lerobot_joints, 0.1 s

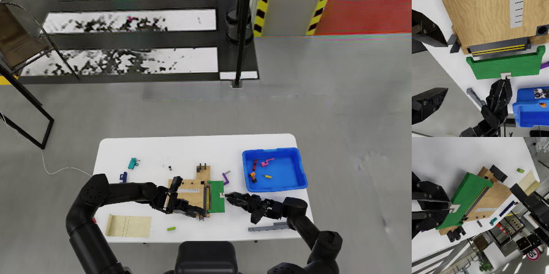R joints -34 -48 66 -62 11 -49 5, 419 -121 54, 36 86 -35, 71 -1 71, 15. L joints 79 141 42 -100 145 27 -11, 317 23 103, -15 -72 -68, -11 -67 73, 76. Camera 55 -30 1339, 49 2 -87, 1 -100 -2
{"right_j1.pos": -34.2, "right_j2.pos": -47.9, "right_j3.pos": 66.0, "right_j4.pos": -61.5, "right_j5.pos": 11.5, "right_j6.pos": -49.4, "right_j7.pos": 4.7, "right_grip.pos": 15, "left_j1.pos": 79.4, "left_j2.pos": 141.1, "left_j3.pos": 41.8, "left_j4.pos": -100.4, "left_j5.pos": 144.7, "left_j6.pos": 26.9, "left_j7.pos": -10.7, "left_grip.pos": 73}

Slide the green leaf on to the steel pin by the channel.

{"right_j1.pos": -34.3, "right_j2.pos": -46.8, "right_j3.pos": 66.2, "right_j4.pos": -59.9, "right_j5.pos": 12.1, "right_j6.pos": -49.9, "right_j7.pos": 4.2, "right_grip.pos": 0, "left_j1.pos": 79.4, "left_j2.pos": 141.1, "left_j3.pos": 41.8, "left_j4.pos": -100.4, "left_j5.pos": 144.7, "left_j6.pos": 26.9, "left_j7.pos": -10.7, "left_grip.pos": 73}
